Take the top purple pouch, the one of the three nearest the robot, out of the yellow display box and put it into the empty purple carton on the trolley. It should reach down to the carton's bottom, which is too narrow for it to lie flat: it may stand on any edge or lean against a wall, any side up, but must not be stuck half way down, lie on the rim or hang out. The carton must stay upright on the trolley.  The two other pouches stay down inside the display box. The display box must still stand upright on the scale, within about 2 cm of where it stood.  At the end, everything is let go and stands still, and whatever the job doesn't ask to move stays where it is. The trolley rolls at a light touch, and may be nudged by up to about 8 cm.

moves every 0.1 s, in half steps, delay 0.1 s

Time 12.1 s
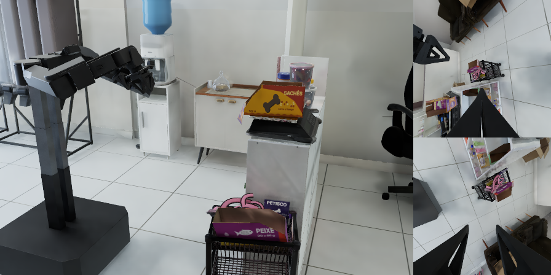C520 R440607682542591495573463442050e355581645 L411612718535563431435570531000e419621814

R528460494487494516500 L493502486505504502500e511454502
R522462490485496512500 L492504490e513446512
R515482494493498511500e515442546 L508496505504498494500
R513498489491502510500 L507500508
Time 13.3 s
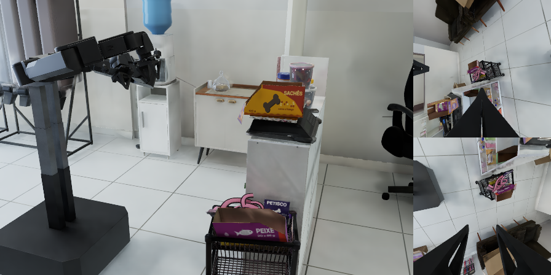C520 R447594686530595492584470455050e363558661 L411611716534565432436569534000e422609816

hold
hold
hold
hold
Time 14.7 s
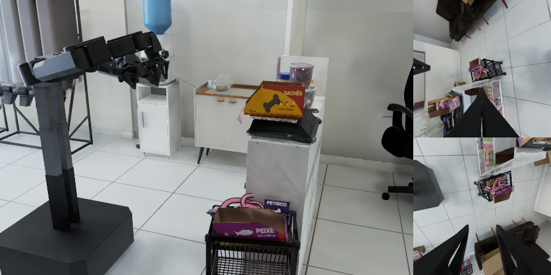C520 R456594686530595492585470456050e373558660 L420611716536565433436569533000e429609816

B520498506
B520498506
B520498506
B520498506
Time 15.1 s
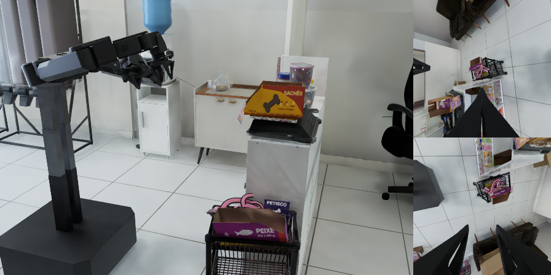C520 R462594686530595493585470457050e379558659 L425611715537565433435569532000e433609816

B520498505
B520498505
B520498505
B521498506
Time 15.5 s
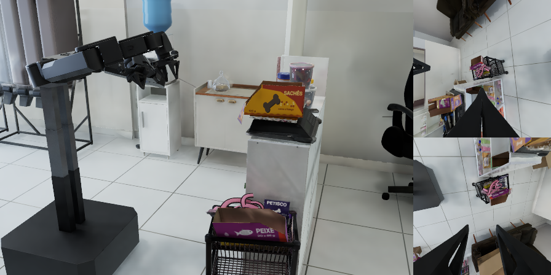C520 R467594686530595493586470458050e385558658 L431611715538565434435569531000e438609815

B521498506
B521498506
B520498506
B520498506
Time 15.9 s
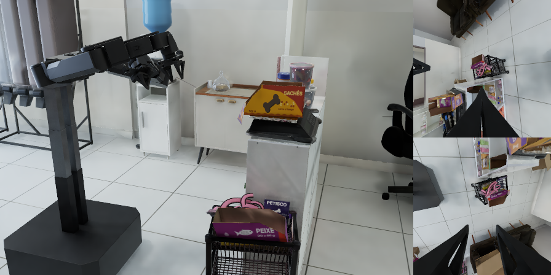C520 R473594686530595493586470459050e390558657 L435611715538565434435569530000e441609815

B520498506
B520499505
B520499505
B520499506
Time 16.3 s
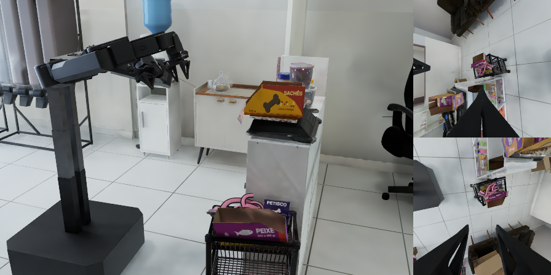C520 R479594686530595494587470461050e397558657 L441611714539565435434569529000e446609815

B520499506
B520499506
B520499506
B520499505
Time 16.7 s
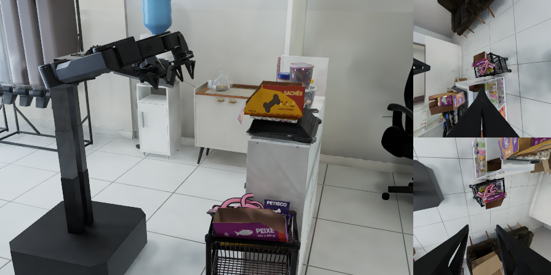C520 R485594687530595494587470462050e403558656 L447611714540565435434569529000e450609815

B520499505
B520500506
B520500506
B521500506
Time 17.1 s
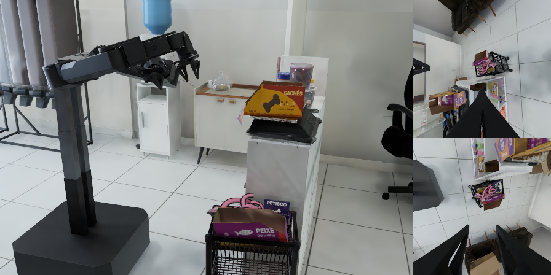C520 R490594687530595494588470463050e409558655 L452611714541565436434569528000e454609815

B521500506
B521500505
B521501505
B520501506
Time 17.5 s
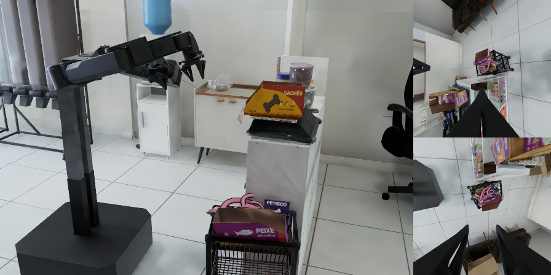C520 R496594687530595495588470464050e415558654 L457611714542565436433569527000e458609815

B520501506
B520501506
B520501506
B520501505
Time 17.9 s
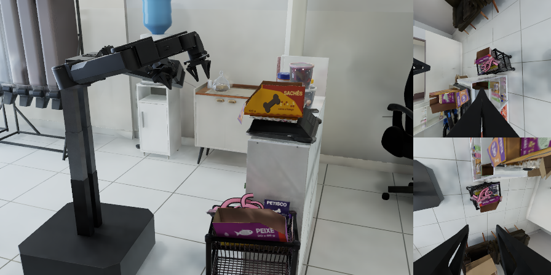C520 R502594688530595495589470465050e421558654 L463611714542565437433569526000e463609815

B521500505
B521500505
B521500506
B520501506
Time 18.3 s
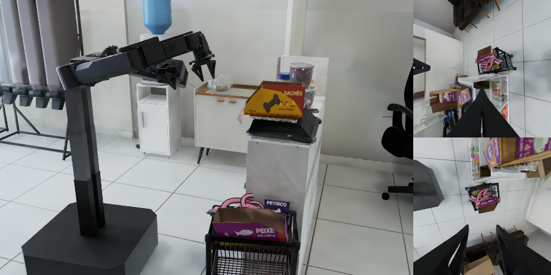C520 R507594688530595495589470466050e427558654 L468611714543565437433569526000e467609815

B520501506
B520501506
B520501506
B521500506
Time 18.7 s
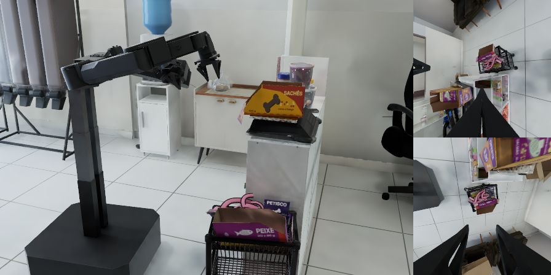C520 R513594689531595496589470467050e433558653 L474611714544565438432569525000e471609815

B521500506
B521500505
B521501505
B520501505
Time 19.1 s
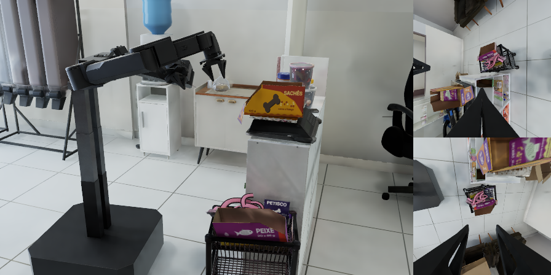C520 R519594690531595496590470468050e440558653 L479611714544565438432569524000e475609815

B520501506
B520501506
B520501506
B520501506
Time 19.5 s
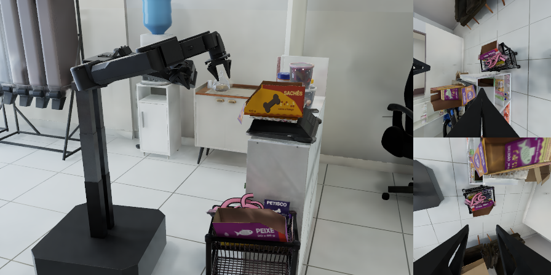C520 R524594690531595497590470469050e446558653 L484611715545565439432569523000e479609815

B520500506
B521500505
B521500505
B521501506
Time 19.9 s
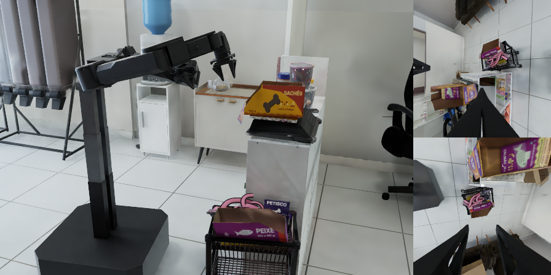C520 R530594691531595497591470470050e452558653 L490611715546565439432569522000e484609816

B521501506
B520501506
B520501506
B520500505
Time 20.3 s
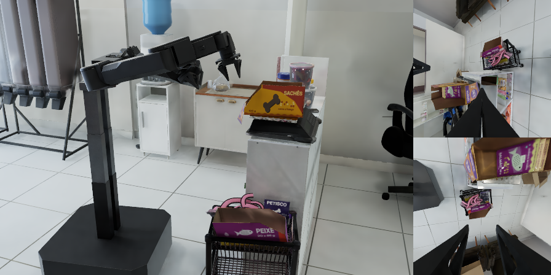C520 R536594692531595497591470471050e458558653 L495611716547565440431569522000e488609816

B520500505
B521500506
B521500506
B521501506
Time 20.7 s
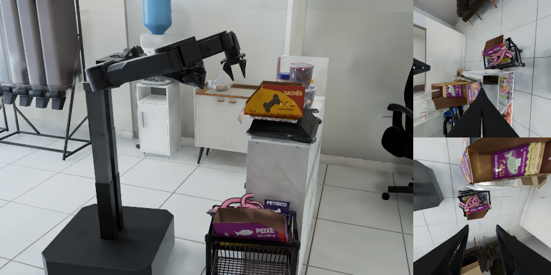C520 R541594693531595498591470472050e464558653 L500611716547565440431569521000e492609816

B521501506
B520501505
B520501505
B520500506
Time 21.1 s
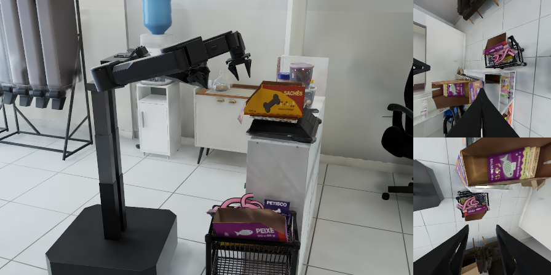C520 R547594694531595498592470473050e470558653 L506611717548565441431569520000e496609817

B520500506
B520500506
B521501506
B521501505
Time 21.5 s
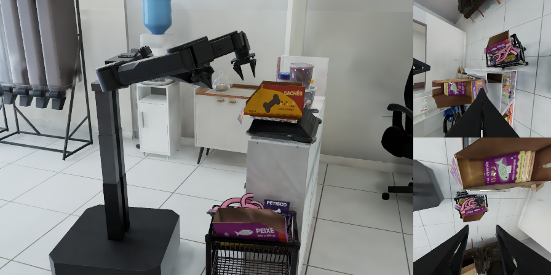C520 R553594695531595498592470474050e476558653 L511611717549565442431569519000e500609817

B521501505
B521501505
B521500506
B520500506
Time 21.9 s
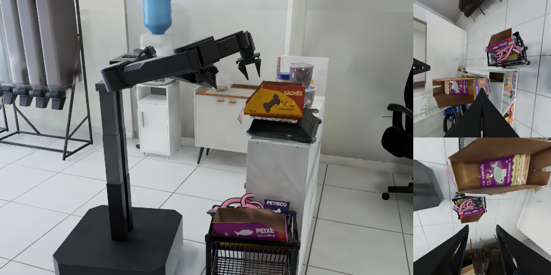C520 R558594696531595499592470475050e482558654 L516611718549565442430569518000e505609818

B520500506
B520500506
B520501505
B521501505
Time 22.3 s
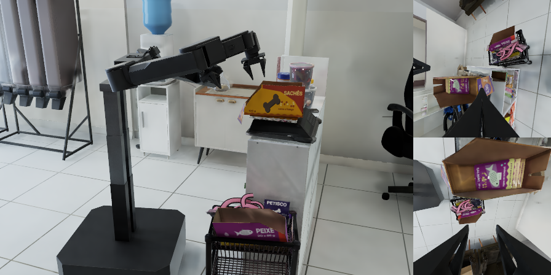C520 R564594698531595499592470476050e488558654 L522611719550565443430569517000e509609819

B521501506
B521501506
B521500506
B520500506
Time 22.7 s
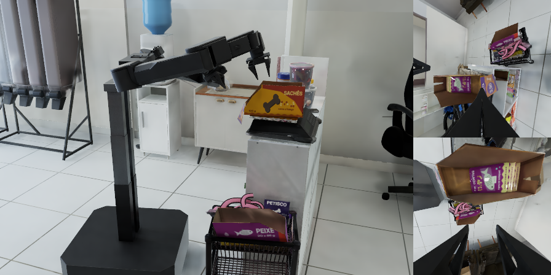C520 R569594699531595499593470478050e494558654 L527611720551565443430569517000e513609819

B520500505
B520500505
B520501506
B521501506
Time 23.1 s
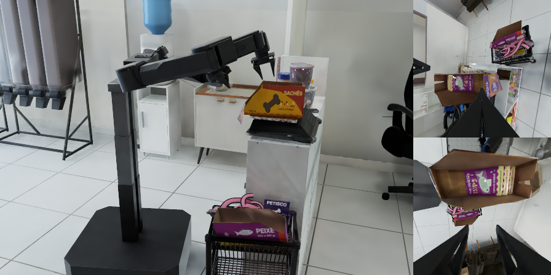C520 R575594700531595500593470479050e500558655 L532611720551565444430569516000e517609820

B521501506
B521500506
B521500505
B521500505
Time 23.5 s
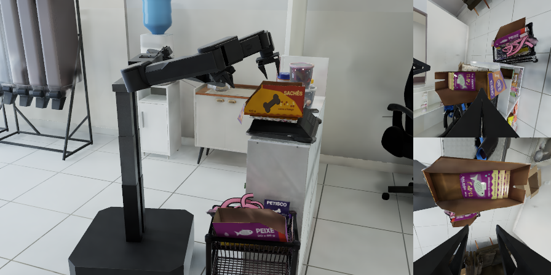C520 R580594702531595500593470480050e506558655 L537611721552565444430569515000e520609821

B520500505
B520501506
B520501506
B520501506
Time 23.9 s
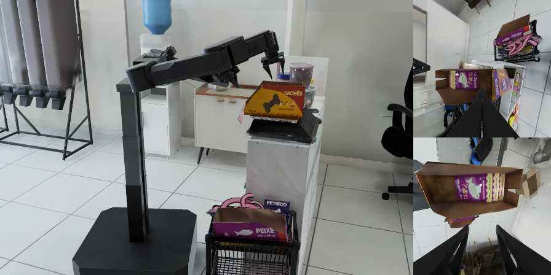C520 R586594703531595501593470481050e513558656 L543611722553565445429569514000e525609821

B521500506
B521500505
B521500505
B521500506
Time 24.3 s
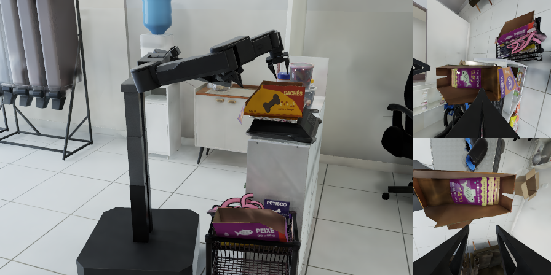C520 R591594705531595501594470482050e519558657 L548611723553565446429569513000e529609822

B521500506
B516501504
B511501502
B506501501
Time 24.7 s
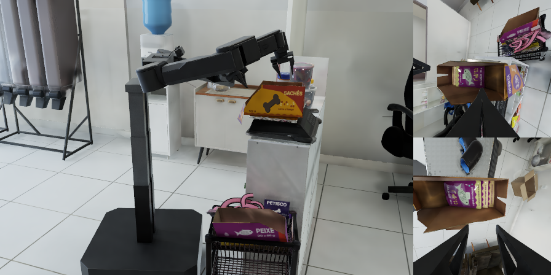C520 R596594706531595501594470483050e524558657 L553611724554565446429569513000e533609823

hold
hold
hold
R500506508 L504506494502496500500
R501512514502500502500 L508512490504494498500
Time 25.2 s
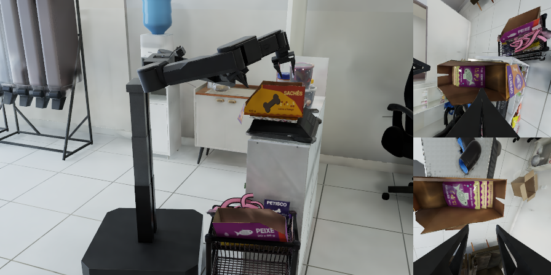C520 R597594706531595501594470483050e525558658 L554611724554565447429569512000e534608823

R497528530502498508500 L517530475508494498500e511470482
R498544542502498512500e510488542 L527542465510492498500e517466471
R501562534500500512500e510492540 L539540474512492496500
R506564504492502508500 L537536472504496500500
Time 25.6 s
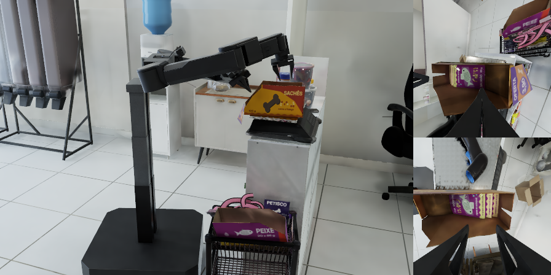C520 R597601713525597505596476484050e527558661 L558617721558566453430570512000e536604820

R508546498 L529528483e507484486
R508550490498504504500 L518522489e506476492
R502542490498502506500e500490512 L510510498506498500500
R502526492e495476516 L508498502
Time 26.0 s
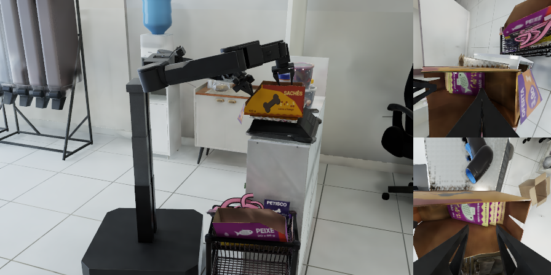C520 R597610715522597505596479483050e529560664 L562622717559567454430570512000e537603817

R505504486494502498500 L506500500
R504490498 L504502500e502488500
R502494498 L504500500e502488500
R502496498 L504498500
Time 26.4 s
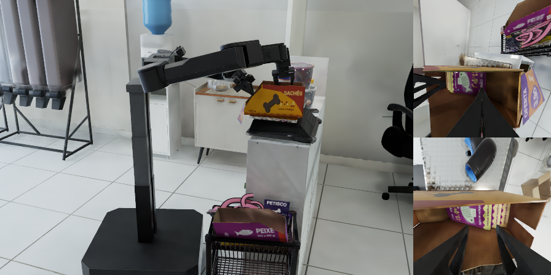C520 R598613714521598505597480483050e528558666 L563622717559567455430570512000e537602817

R502496498
R502496498
R502496498
R502496498
hold
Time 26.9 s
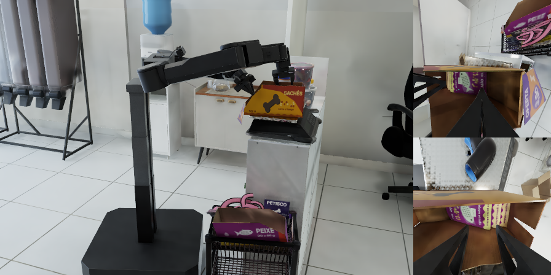C520 R598613714521598504596480483050e528558666 L563622718559567455430570512000e537601817

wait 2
R504506504500500502500
R508512510502500506500
R510530512504500508500
R510544510506502510500e513514527
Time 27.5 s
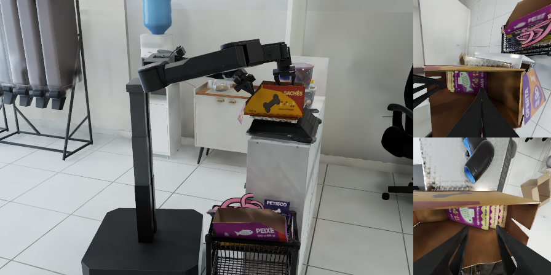C520 R599612715521598505597480484050e529558668 L563621718559567455430570512000e537601817

R504552504504502510500e511514520
R504542496
R498530500
R494528500
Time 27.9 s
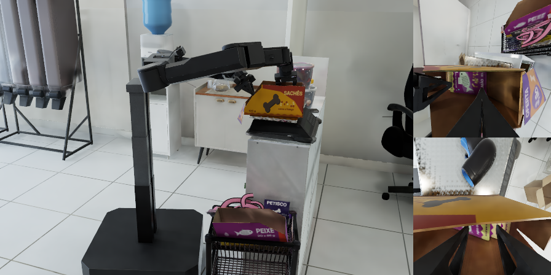C520 R600618716518598507597484483050e530560672 L563622718559567456430570512000e537601817

R488526500
R484524501
R476524503502496504500
R476524499e495494486
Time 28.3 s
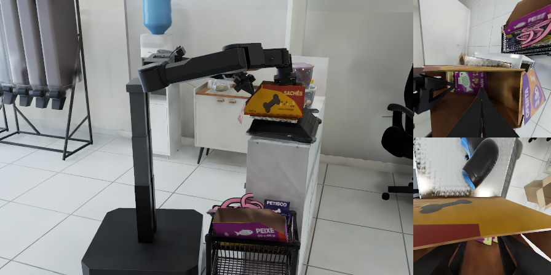C520 R600620717518598507597483482050e531560672 L563622718559567456430570512000e537601817

R478522493e495494486
R480516493
R486504499
R488506498
